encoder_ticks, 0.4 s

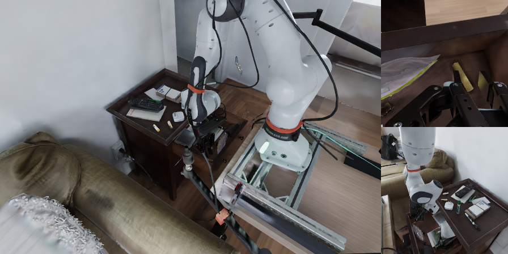R joints -14 47 16 -143 -2 159 12, 252 87 182, -50 19 -84, 21 97 9, 30. Camera -69 681 1090, 40 -56 -73, -81 -59 0
1889,2582,2228,425,2025,3853,2186,30

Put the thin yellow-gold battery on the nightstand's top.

1919,2618,2203,426,2011,3903,2188,30
